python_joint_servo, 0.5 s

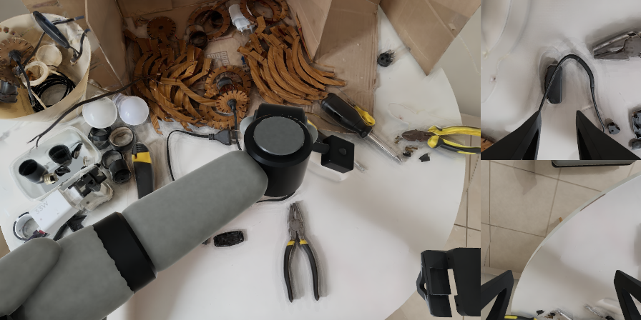R joints -5 74 -7 -141 -23 -50 -92, 310 -185 135, 0 0 -100, 2 100 0, 89. L joints -48 19 -61 -84 -29 43 -77, 495 35 58, -1 -1 -100, -99 15 1, 31. Camera 280 79 603, 39 1 -92, 1 -100 -1
right.servo_j([-0.087, 1.289, -0.118, -2.465, -0.407, -0.870, -1.602])
right.gripper.move(0.089)
left.servo_j([-0.837, 0.323, -1.070, -1.467, -0.504, 0.750, -1.342])
left.gripper.move(0.031)

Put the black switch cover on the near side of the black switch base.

left.servo_j([-0.795, 0.286, -1.069, -1.403, -0.532, 0.723, -1.303])
left.gripper.move(0.003)
